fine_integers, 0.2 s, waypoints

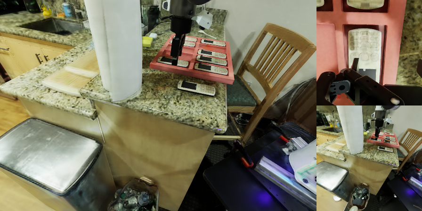R 524 245 48, 0 0 -100, -71 70 0, 88. Camera 31 608 335, 64 -38 -66, -46 -88 6
52357,24544,4774,12139,-28963,53,8760

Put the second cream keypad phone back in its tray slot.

42044,24783,5798,12006,-29028,39,8750
